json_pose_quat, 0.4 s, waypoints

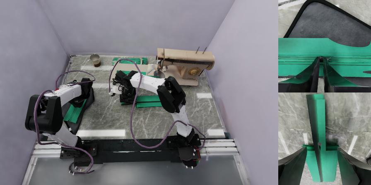R 295 -15 50, 1 17 -99, 100 -2 1, 60. L 275 354 61, 13 73 -67, 96 -27 -12, 10. Camera -134 -8 861, 51 -7 -86, -9 -100 2
{"right": {"position": [0.295, -0.015, 0.050], "rotation": [0.058, -0.713, -0.696, -0.064], "gripper": 0.060}, "left": {"position": [0.275, 0.354, 0.061], "rotation": [0.286, -0.742, -0.532, -0.290], "gripper": 0.010}}

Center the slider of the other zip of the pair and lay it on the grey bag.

{"right": {"position": [0.290, -0.018, 0.026], "rotation": [0.059, -0.715, -0.694, -0.053], "gripper": 0.054}, "left": {"position": [0.270, 0.356, 0.047], "rotation": [0.264, -0.741, -0.537, -0.305], "gripper": 0.000}}
